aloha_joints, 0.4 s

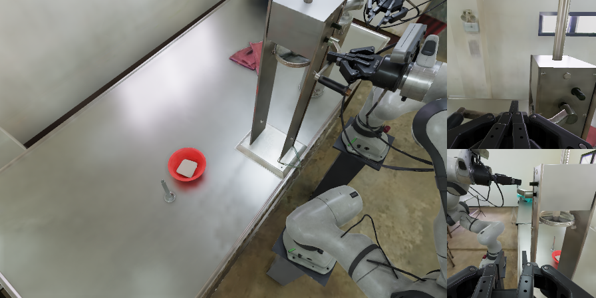R joints 14 -75 -35 -140 40 80 -75, 168 -254 624, 7 96 -28, 100 -7 0, 30. L joints -27 -81 -26 -142 26 126 -49, 194 85 711, 98 -5 -17, -5 -100 0, 0. Camera 86 706 1198, 31 -42 -85, -81 -58 -1
[-0.470, -1.413, -0.451, -2.475, 0.451, 2.192, -0.856, 0.00, 0.246, -1.302, -0.607, -2.447, 0.700, 1.402, -1.307, 0.34]

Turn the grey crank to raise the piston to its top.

[-0.526, -1.514, -0.506, -2.642, 0.445, 2.219, -0.926, 0.00, 0.246, -1.302, -0.607, -2.447, 0.700, 1.402, -1.307, 0.34]
